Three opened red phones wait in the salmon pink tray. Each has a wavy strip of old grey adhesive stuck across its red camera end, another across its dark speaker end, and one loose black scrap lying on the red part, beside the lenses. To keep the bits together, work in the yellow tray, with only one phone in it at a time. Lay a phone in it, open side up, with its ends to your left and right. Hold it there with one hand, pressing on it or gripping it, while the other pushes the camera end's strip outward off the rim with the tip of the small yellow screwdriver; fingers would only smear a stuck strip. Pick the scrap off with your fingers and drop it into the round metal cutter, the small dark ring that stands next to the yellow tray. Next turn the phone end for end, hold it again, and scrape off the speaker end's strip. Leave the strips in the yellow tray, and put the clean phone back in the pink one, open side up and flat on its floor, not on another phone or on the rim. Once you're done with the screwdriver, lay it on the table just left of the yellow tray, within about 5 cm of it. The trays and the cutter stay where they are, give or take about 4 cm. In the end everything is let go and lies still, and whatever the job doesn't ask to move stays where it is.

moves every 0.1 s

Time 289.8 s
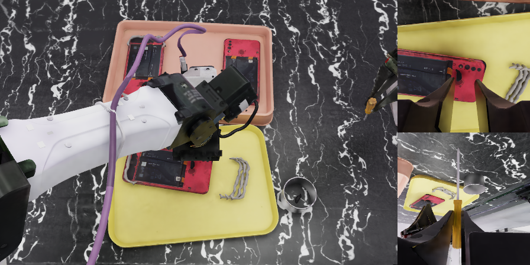C564 R578642334480597489557503418010 L499666316499593537600500504027

L494523496498498502500
L494523497498498502500
L494521497498498502500
L494518497498498502500
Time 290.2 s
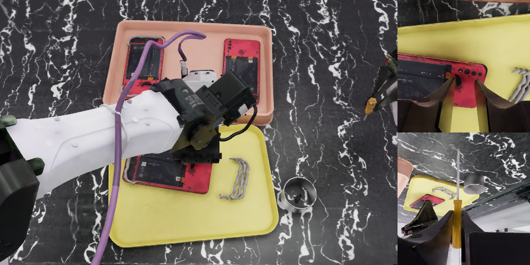C564 R578642334480597489557503418010 L499669316499593537600500504027

L493515496498498502500
L493513496498498502500
L492513496497498503500
L493511496497498503500
